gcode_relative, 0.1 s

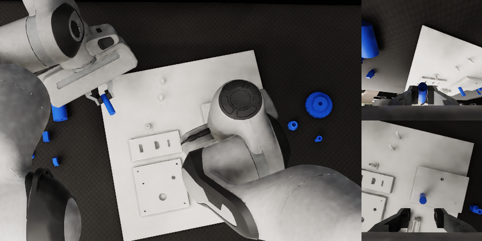R 474 -61 93, 0 -1 -100, 41 -91 1, 37. L 556 202 92, -57 -34 -75, 48 -88 3, 13. Camera 276 35 1121, 21 0 -98, 0 -100 0

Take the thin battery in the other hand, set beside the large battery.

T1 G91 G1 X0.6 Y0.3 Z-1.6 A0.0 B0.0 C0.0 S37.0
T2 G91 G1 X-1.0 Y29.0 Z-4.6 A0.5 B-0.7 C-2.5 S0.0
